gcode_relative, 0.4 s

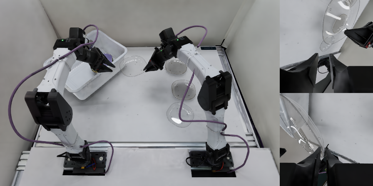R 418 2 193, 21 60 -77, -32 -70 -64, 5. L 386 174 249, 35 -56 -75, 41 -63 66, 23. Camera -124 22 856, 51 2 -86, 0 -100 -2

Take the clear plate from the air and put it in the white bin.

T1 G91 G1 X4.7 Y8.3 Z1.7 A0.1 B0.0 C0.8 S0.0
T2 G91 G1 X-1.8 Y-1.4 Z1.4 A-0.2 B-0.2 C-0.2 S23.1
